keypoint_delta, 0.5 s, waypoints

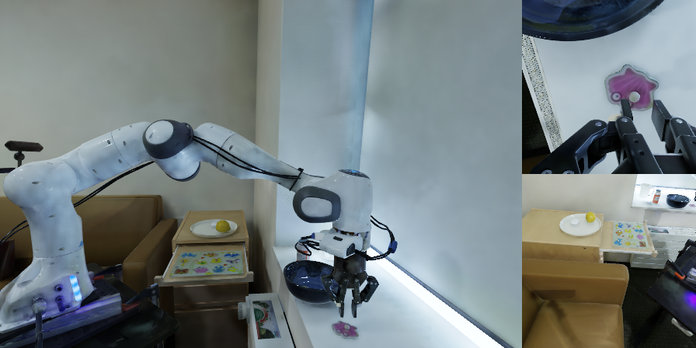R 212 417 587, 0 100 0, 100 0 -8, 27. Camera 506, 0 13 99, 100 0 0

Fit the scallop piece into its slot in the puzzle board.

R495535499511501499502499500
